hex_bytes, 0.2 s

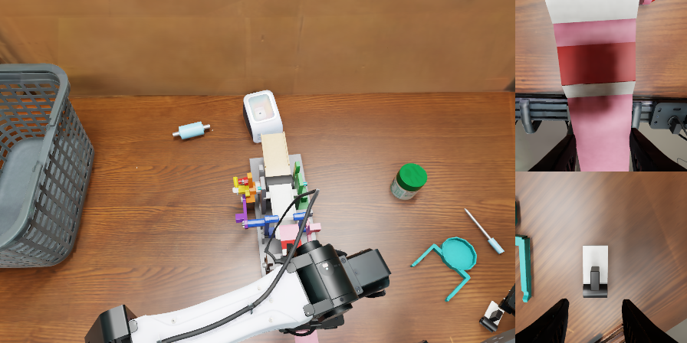R 515 784 98, 7 100 5, 72 -1 -69, 41. L 73 678 80, 0 100 -5, 100 1 10, 39. Camera 866, -1 88 48, 100 1 0

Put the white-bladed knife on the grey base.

8128008CF8028067FE91F800800800800800800FFF
